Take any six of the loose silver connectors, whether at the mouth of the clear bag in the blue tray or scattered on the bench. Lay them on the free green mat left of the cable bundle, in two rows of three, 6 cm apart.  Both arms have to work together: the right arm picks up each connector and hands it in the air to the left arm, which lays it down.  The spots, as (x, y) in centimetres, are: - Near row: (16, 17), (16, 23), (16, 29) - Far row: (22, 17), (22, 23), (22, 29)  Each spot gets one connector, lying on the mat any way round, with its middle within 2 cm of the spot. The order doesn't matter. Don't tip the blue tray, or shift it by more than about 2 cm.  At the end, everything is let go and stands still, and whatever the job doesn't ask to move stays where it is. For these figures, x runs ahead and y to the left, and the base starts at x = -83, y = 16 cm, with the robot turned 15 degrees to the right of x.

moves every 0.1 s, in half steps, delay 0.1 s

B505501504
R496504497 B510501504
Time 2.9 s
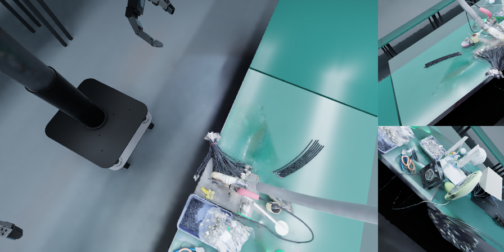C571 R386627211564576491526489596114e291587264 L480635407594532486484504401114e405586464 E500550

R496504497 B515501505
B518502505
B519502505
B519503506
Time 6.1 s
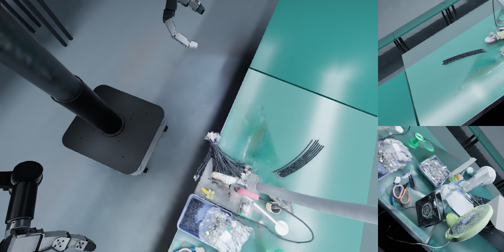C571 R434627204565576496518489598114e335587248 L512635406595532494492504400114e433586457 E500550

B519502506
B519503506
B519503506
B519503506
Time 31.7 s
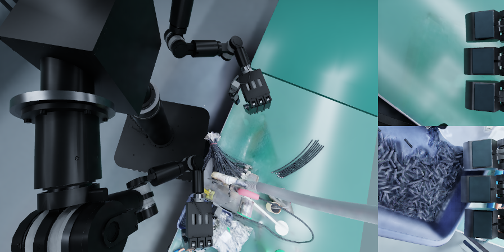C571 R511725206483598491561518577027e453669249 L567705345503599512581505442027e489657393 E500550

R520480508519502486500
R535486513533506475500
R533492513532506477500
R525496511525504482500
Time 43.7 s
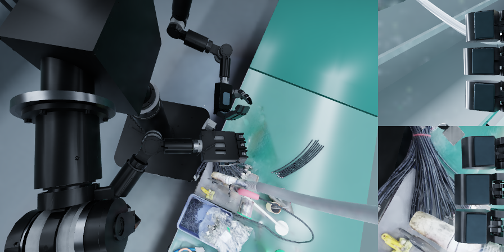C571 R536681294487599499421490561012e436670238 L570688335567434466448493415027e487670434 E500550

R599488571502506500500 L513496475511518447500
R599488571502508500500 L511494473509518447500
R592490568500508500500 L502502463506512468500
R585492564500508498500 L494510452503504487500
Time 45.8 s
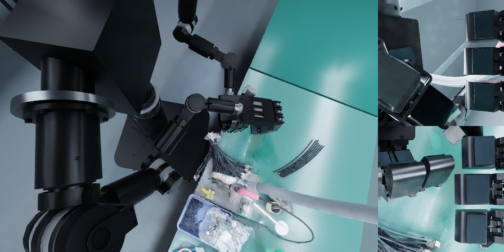C571 R568682321487599501428490569012e467661267 L565682317533418453441521422027e492669427 E500550

hold
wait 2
L498500500502502502500
L496498501
L496498501500500500485
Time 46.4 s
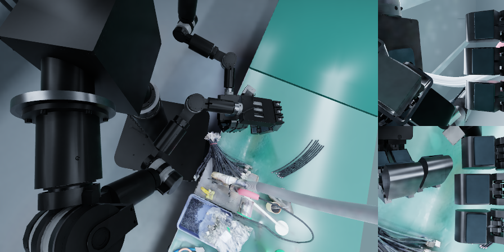C571 R568682321487599501428490569012e467661267 L565682317534419453440521422027e492669427 E500550

L498498500500500500485
L498498498
Re515500493
Re515500493
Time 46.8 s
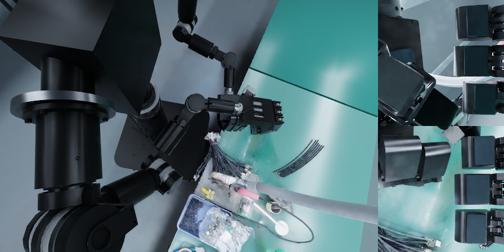C571 R567682321487599501428490569012e467661267 L565682317534419452441521422011e492669427 E500550

hold
R500500500500500500510
R500498500500500500510
R500494498
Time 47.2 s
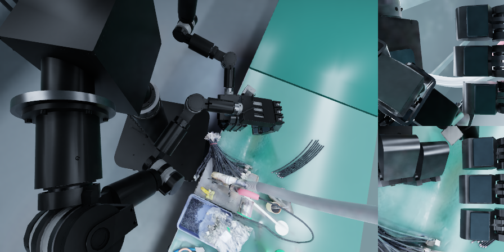C571 R568682321487599501428490569020e468661266 L564682317534419452440521422011e492669427 E500550

R497492496
R495486495
R494480493e514500491
R492472489e516500490
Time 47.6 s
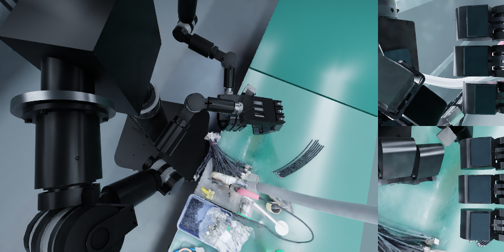C571 R567679321487599502428489569020e469661266 L564682317533419452440521423011e492669427 E500550

R491464488
R495478495
hold
hold
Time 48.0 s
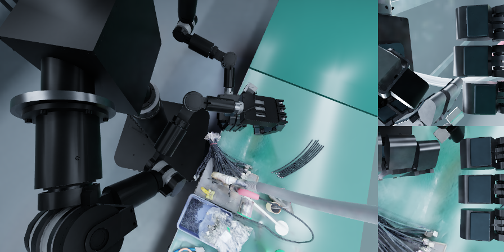C571 R566673319488599502428490569020e470661265 L564682317533419452440521423011e492669427 E500550

hold
hold
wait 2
R494490493 L500506510
R491480486 L500510520
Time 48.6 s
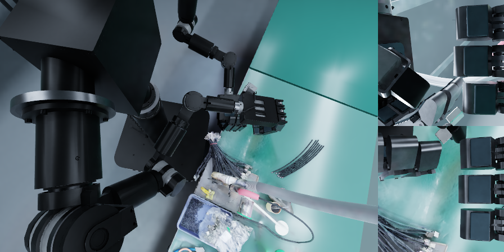C571 R565673319487599502428489569020e469662264 L564682317533419452440521423011e492669428 E500550

R476476462500496500507 L502516528498496511500
R459476441500492500507 L503520534496494519500
R429506425500488500505 L501520522494488538500
R403536418500486500506e424546383 L502516508491480555500
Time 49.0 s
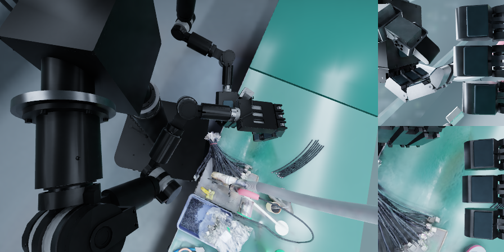C571 R558668309488599501425490565029e464665257 L565685323545423455442512420011e489670430 E500550

R385552420500490500500e408534372 L498512500487478558500
R376560421498492500500 L498514500488478560500
R381552408496510501500 L500512500488478560500
R389542396496528501500 L500512500488478560500
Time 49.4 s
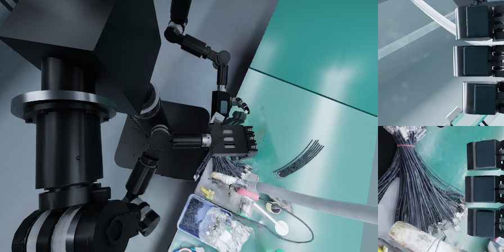C571 R534679292488599500422490562031e444671233 L565688324581449472458482411011e481668424 E500550

R399530388498546500500 L500512502488478560500
R409524378498560500500 L502512502487478558500
R434530379498564500500 L502512500487478558500
R455540381498564502500 L502512500488478560500
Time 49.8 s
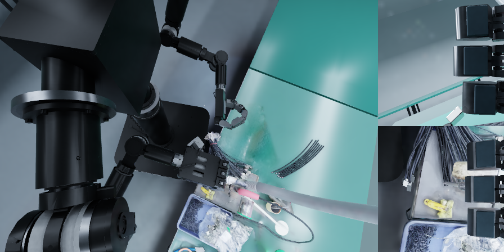C571 R514685267489599504450490586031e425668226 L566692325599491491488460409011e475666416 E500550

R463542381500566500500 L501518494488478560500e499492476
R465542383500566500500 L499526488488478558500e508496482
R486544393496562503513 L503532485488478558500
R506544403495558503513 L502538481488478560500
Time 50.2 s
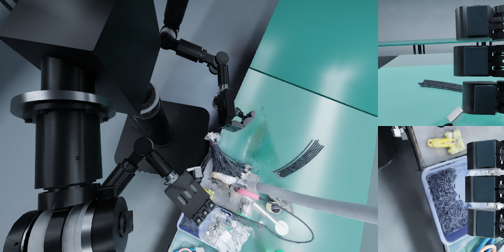C571 R507694242491599509497490600036e422668230 L566697323593537506524454414011e475663410 E500550

R532544418495552503526 L502536481488478558500
R548544427495548503524 L500538482488478560500e528500488
R555544431493548504529 L502538481488478560500e535506499
R555544431493548506522 L505538483490478557500
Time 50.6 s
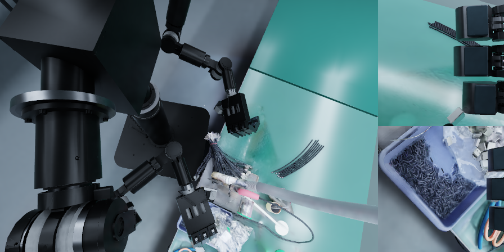C571 R515706222492599507541497591085e439670239 L565707319559579515560470426011e480660402 E500550

R546534447495538503517 L504538481490478559500
R533524462497528503511 L504538481490478559500e542498487
R516512480498514502500 L505538483491480553500e543504499
R505502497 L503542487491482547500
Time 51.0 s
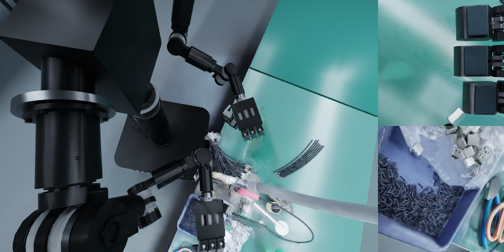C571 R522711213491599506558500581101e454670244 L565715315520597515578494438011e487659399 E500550

L502544489493488526500
L502546491498496509500
L498540492e526508515
L501534494e522508518
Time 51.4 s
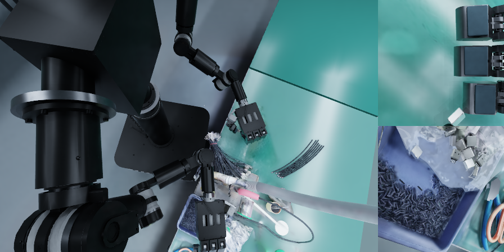C571 R523711213491599506559500581100e456670245 L566725313502599513582506444011e494659397 E500550

L502526500
L500514500
L500506500
hold
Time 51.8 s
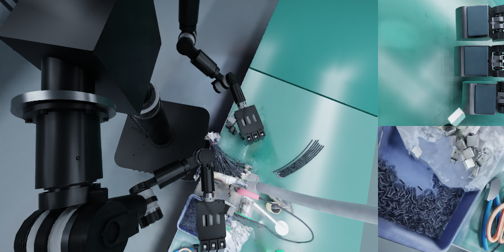C571 R523711213491599506559500581100e456670245 L566729313502599513583506444011e497660399 E500550

L500496500500500500512
L500494500500500500512e497510517
L500486502e494512522
L501478504
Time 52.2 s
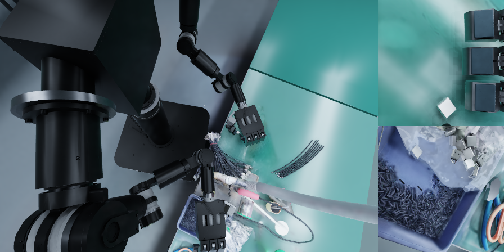C571 R523711213491599506559500581100e456670245 L565728313501599512582506444023e496660401 E500550

L498458509500500498507
L495438515500500498507
L497448515
L499462515e492514530
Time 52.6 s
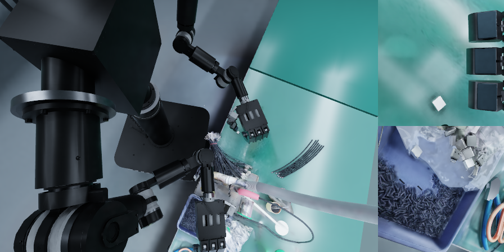C571 R522711213491599506559500581100e456670245 L566717315501599511583505444029e492662404 E500550

L498480509e501510522
L501498504
hold
hold
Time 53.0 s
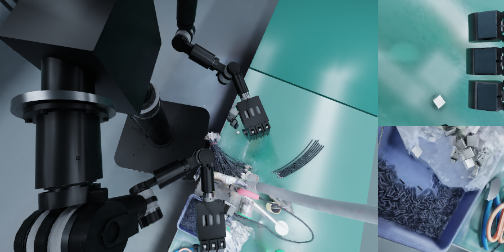C571 R522711213491599506559500581100e456669245 L565713316502599512583505444029e491664408 E500550

hold
R493516504505508495474
R488532509509516492474
R479552515514524491460
R475566517518532488460
R482552514511520496500
